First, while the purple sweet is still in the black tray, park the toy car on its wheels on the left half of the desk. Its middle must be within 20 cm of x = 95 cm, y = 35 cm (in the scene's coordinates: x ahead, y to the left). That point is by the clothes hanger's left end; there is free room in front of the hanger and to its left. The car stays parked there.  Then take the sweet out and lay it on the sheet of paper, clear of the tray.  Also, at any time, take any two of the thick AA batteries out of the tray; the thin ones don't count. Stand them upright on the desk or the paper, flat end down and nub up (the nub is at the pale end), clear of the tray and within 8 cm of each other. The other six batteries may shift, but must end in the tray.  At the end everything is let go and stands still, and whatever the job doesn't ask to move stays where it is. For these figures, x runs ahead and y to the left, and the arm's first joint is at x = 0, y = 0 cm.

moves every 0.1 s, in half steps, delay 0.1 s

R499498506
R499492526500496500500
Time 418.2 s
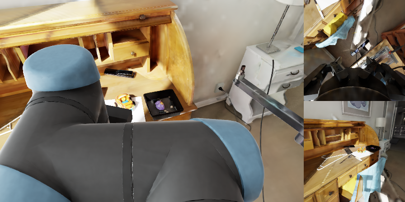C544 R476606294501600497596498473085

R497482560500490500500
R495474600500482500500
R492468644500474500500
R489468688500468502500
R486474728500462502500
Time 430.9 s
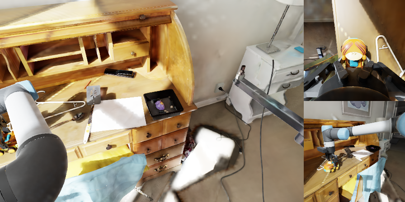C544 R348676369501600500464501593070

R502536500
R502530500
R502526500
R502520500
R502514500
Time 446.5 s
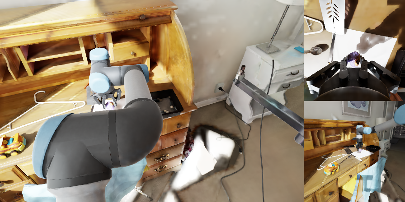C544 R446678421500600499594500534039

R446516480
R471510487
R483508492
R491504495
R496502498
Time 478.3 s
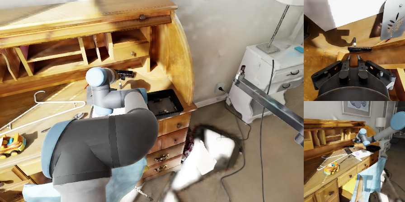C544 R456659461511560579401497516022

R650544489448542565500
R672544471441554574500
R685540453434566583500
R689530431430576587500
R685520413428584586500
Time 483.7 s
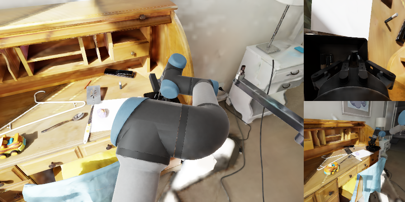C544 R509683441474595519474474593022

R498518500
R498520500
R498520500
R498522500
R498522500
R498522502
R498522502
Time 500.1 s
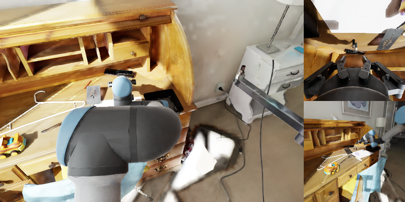C544 R462660451486557581402500482063

R504482496500500500516
R504490498500500500516
R502496500
hold
R500504500
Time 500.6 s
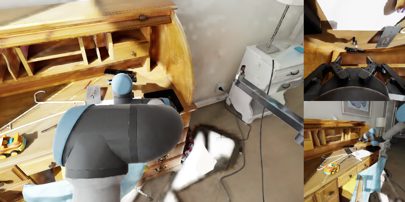C544 R463657451486557581402500482085

R500506500
R500506500
R500504500
R500504500
R500504500
R500504500
R500504500
R500504500
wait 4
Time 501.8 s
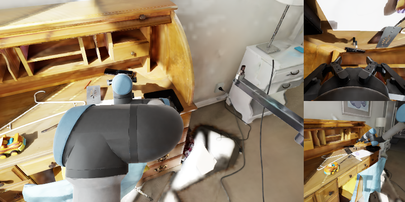C544 R463657451486557581402500482084

hold
hold
hold
hold
hold
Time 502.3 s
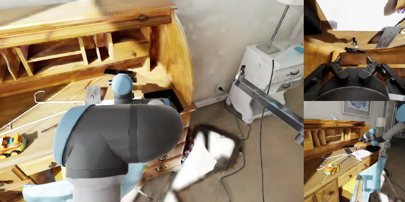C544 R463657451486557581402500482084

hold
hold
hold
hold
hold
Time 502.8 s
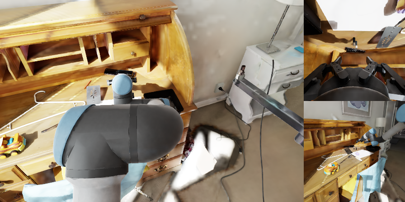C544 R463657451486557581402500482084

done
